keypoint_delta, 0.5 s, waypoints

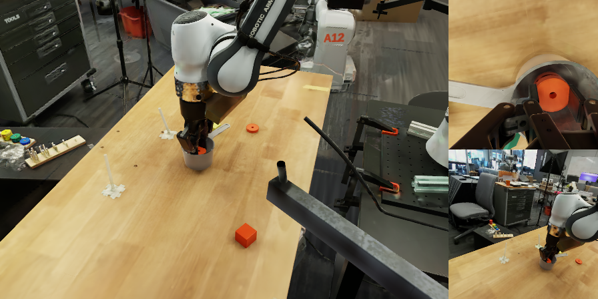R -69 597 745, 0 100 -1, -50 0 -87, 36. Camera 639, 0 62 78, 100 0 0

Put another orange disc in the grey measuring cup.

R502481499507500513492500487
